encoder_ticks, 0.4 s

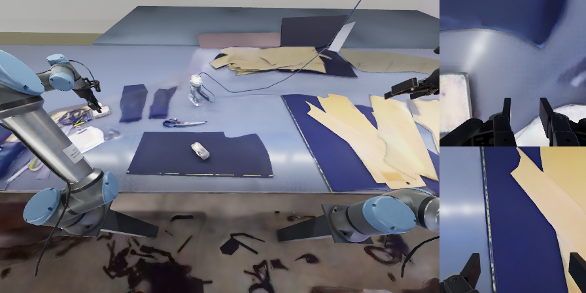R joints -73 -53 -112 -77 81 14, 368 -671 428, 47 -2 -88, -1 -100 1, 87. L joints -62 -115 -93 -62 90 88, 613 780 115, 0 0 -100, -87 -49 0, 32. Camera -112 -14 770, 57 1 -82, 2 -100 1
1214,1441,771,1168,2974,2209,87,1348,738,990,1342,3072,3047,32

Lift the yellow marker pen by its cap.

1214,1441,771,1168,2974,2209,87,1444,670,1085,1314,3072,3074,31
